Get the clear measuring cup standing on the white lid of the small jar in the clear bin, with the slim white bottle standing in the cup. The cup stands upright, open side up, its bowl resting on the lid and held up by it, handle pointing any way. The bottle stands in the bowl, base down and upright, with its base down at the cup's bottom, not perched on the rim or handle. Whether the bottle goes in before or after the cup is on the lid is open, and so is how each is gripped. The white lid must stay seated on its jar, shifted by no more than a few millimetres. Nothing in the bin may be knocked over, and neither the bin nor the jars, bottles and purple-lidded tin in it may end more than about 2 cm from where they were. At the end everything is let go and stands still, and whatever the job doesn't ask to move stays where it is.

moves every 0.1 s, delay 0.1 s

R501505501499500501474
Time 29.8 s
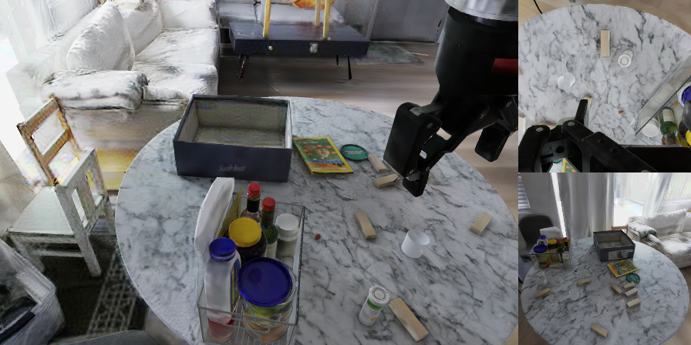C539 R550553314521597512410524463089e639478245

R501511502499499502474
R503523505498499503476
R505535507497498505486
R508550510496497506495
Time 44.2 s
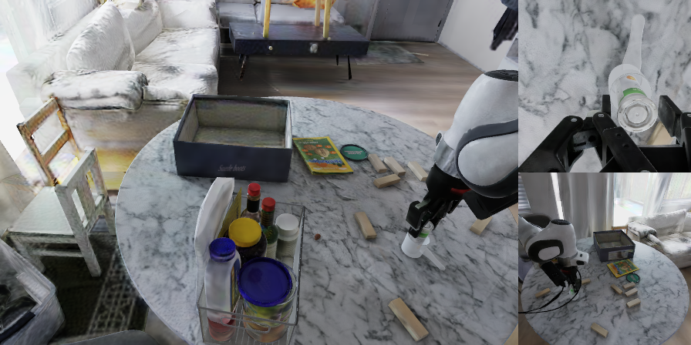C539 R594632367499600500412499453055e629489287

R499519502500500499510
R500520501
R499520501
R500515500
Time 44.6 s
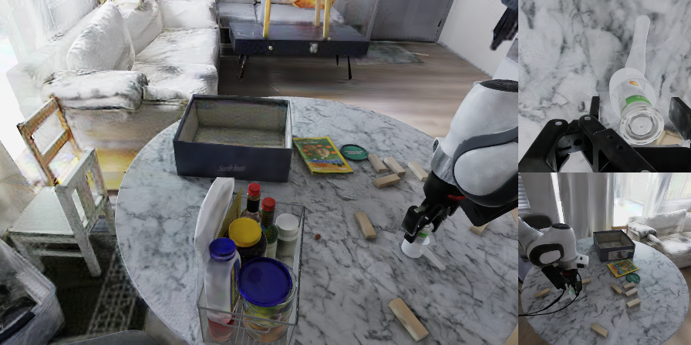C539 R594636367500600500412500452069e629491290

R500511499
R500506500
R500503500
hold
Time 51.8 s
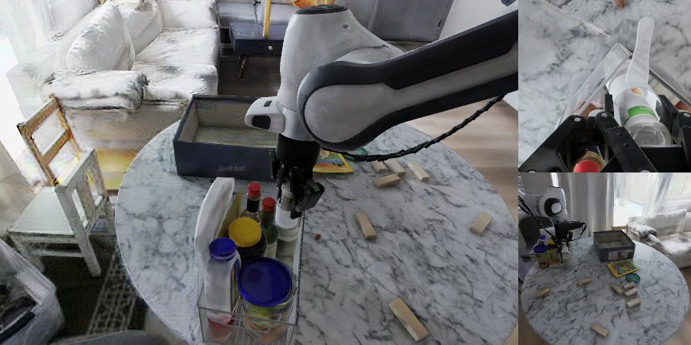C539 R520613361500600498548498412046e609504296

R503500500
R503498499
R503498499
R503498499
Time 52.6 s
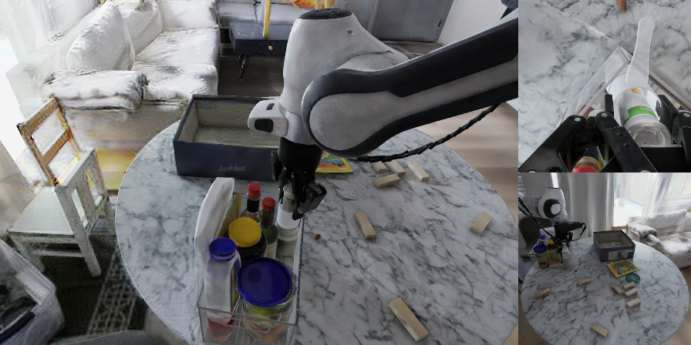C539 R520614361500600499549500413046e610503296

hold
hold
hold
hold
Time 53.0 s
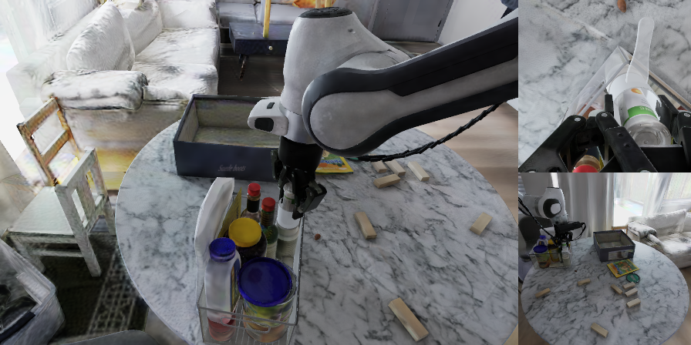C539 R521614361500600500548500412046e610503295

R499501500500500500523
R499501500500500500523
R499501500500500500523
R499501500500500500516
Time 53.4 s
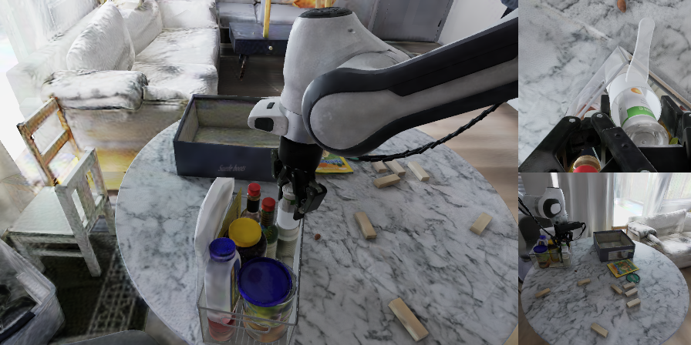C539 R520614361500600500548500412057e610503295

R499497500500499500507
R499492500
R499484500
R499477500
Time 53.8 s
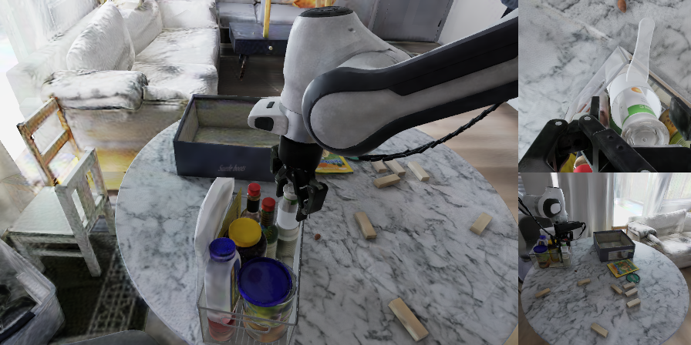C539 R520613362500600500548500412069e610502295

R500469499
R502464498
R502459497
R502457497497500499500
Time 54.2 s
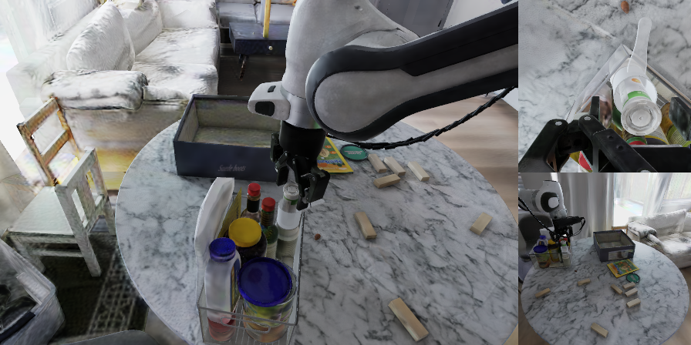C539 R520605362499600502548503413069e611500293

R501461497496500499500
R501465496496500499500
R500474496495500500500
R500481496495500500500
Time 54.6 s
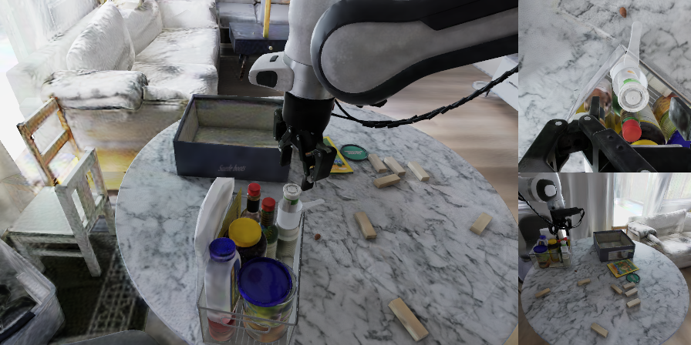C539 R520594363500600504548503412069e613497290

R500489496495499500500
R500494496495499500500
R499497496495499500500
R499497496495499501500
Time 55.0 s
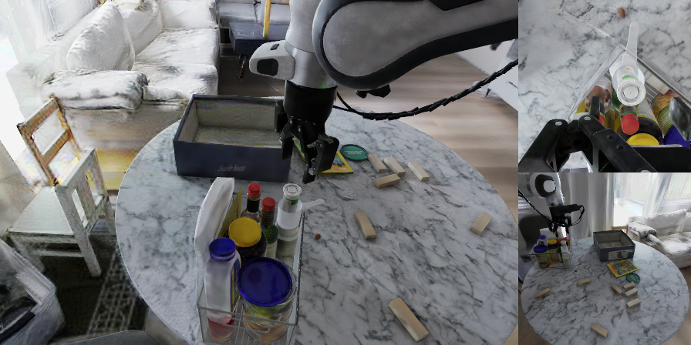C539 R520591362501600504548503412069e613496289

R499497496495499501500
R499497497495499501500
R499498498496499500500
R499499500497498500500
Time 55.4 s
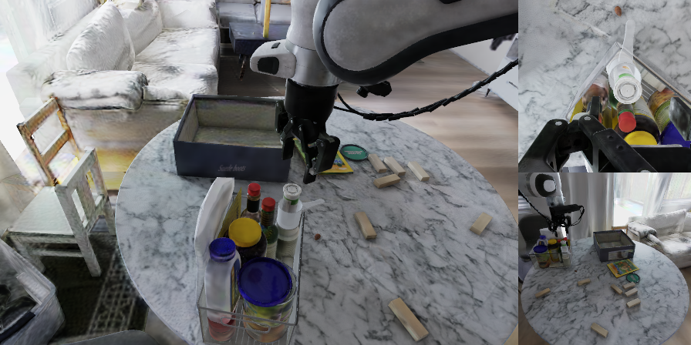C539 R521590362500600501547501412069e613496289

R498501500
R497503501
R497504501
R498503501
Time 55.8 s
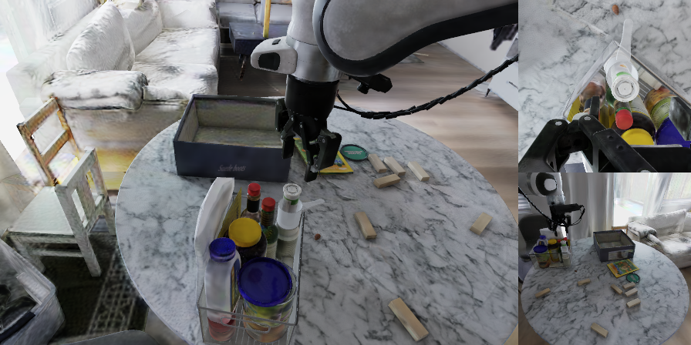C539 R521589361500600499549499413069e613497290

hold
hold
hold
hold
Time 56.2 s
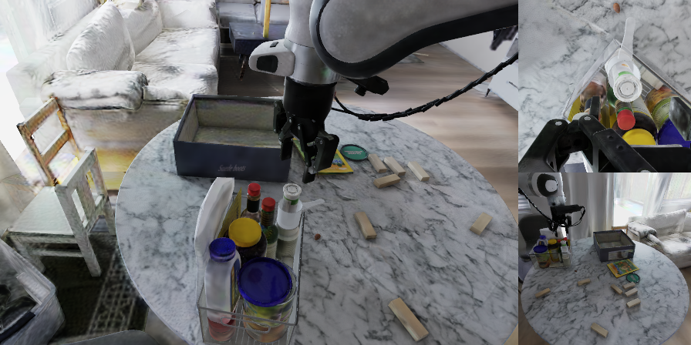C539 R520590362500600499549499413069e613498291

hold
hold
hold
hold
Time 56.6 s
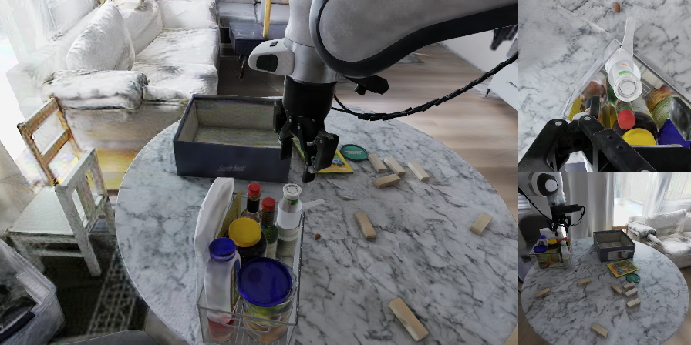C539 R520590362500600499549499413069e613498291

hold
hold
hold
hold
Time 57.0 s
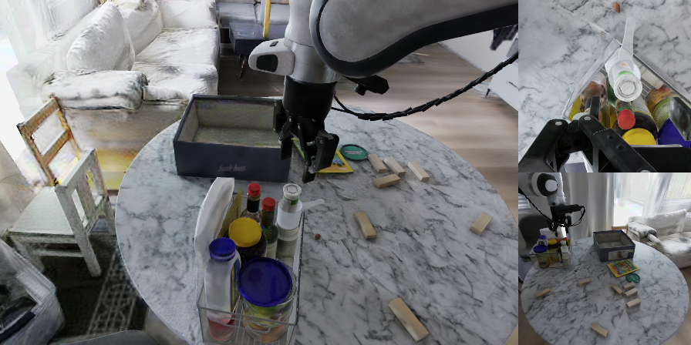C539 R520590362500600499549499413069e613498291

hold
hold
hold
hold
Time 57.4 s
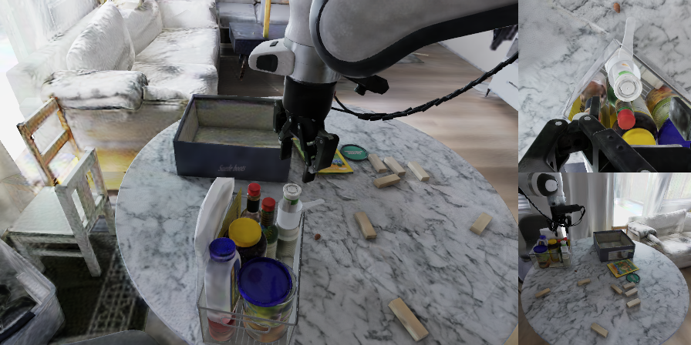C539 R520590362500600499549499413069e613498291

done
